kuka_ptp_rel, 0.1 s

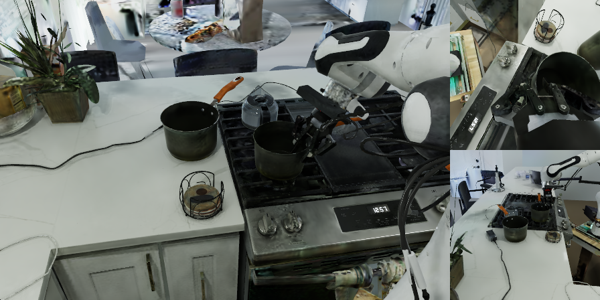R joints -23 0 -25 -119 32 104 45, 421 -281 125, 24 48 -84, 95 -30 10, 40. Camera 79 488 762, 49 -62 -61, -78 -62 0

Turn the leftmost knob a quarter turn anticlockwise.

PTP_REL {A1 0.03, A2 -0.44, A3 0.07, A4 0.14, A5 -0.29, A6 -0.28, A7 0.37}
GRIP(39.4)
